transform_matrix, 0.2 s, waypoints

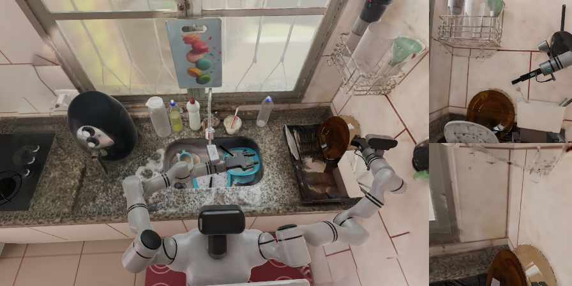R 436 -658 275, 86 -21 -47, -20 -98 6, 5. L 373 -181 226, 19 -98 0, -98 -19 9, 40. Camera -108 20 1150, 53 -3 -85, -5 -100 0
right matrix: 0.468 -0.201 0.861 0.436 -0.042 -0.978 -0.205 -0.658 0.883 0.060 -0.466 0.275; gripper: 0.005
left matrix: 0.085 -0.978 0.189 0.373 0.014 -0.188 -0.982 -0.181 0.996 0.086 -0.003 0.226; gripper: 0.040

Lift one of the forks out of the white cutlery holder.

right matrix: 0.476 -0.193 0.858 0.447 -0.025 -0.978 -0.206 -0.655 0.879 0.077 -0.470 0.308; gripper: 0.000
left matrix: 0.117 -0.972 0.206 0.372 0.024 -0.204 -0.979 -0.183 0.993 0.120 0.000 0.226
